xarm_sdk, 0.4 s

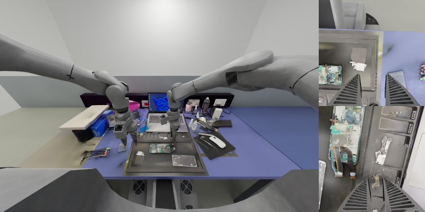R 235 -77 22, -6 -5 -100, 97 23 -7, 30. L 117 201 101, -1 0 -100, -4 100 0, 56. Base. Camera -237 26 573, 86 0 -51, 0 -100 0
right.set_servo_cartesian([235.3, -76.7, 21.8, -176.1, 1.7, 103.3])
right.set_gripper_position(215)
left.set_servo_cartesian([117.2, 201.2, 101.0, -179.8, -0.6, -177.8])
left.set_gripper_position(396)
base.move(0.0, 0.0, 0.0)

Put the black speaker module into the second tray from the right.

right.set_servo_cartesian([240.3, -41.5, 53.4, -176.1, 1.2, 93.9])
right.set_gripper_position(219)
left.set_gripper_position(406)
